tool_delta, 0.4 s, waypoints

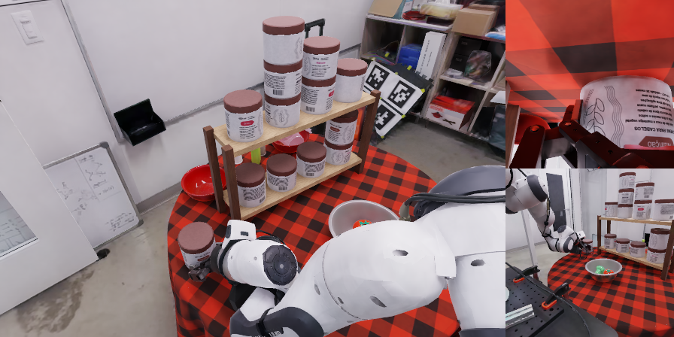R -166 694 487, -56 65 52, -68 0 -73, 87. Camera 720, -3 63 78, 100 5 0

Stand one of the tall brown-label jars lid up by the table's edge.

R500500500500500500464
